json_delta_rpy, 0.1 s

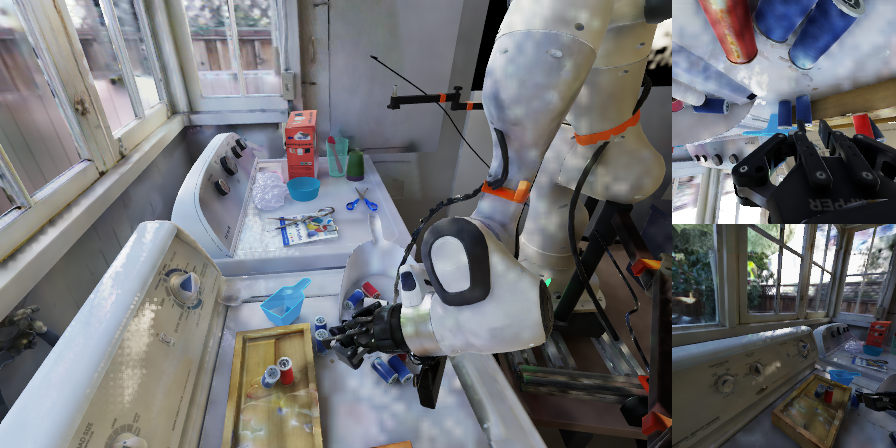R 447 294 65, 77 -23 -59, 31 95 4, 25. Camera 385 679 558, 12 -83 -54, -99 -15 0

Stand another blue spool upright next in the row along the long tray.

{"arm": {"position": {"x": -1.6, "y": -0.6, "z": 1.0}, "rotation": {"roll": 2.3, "pitch": 3.0, "yaw": -0.2}, "grip": 0.42}}
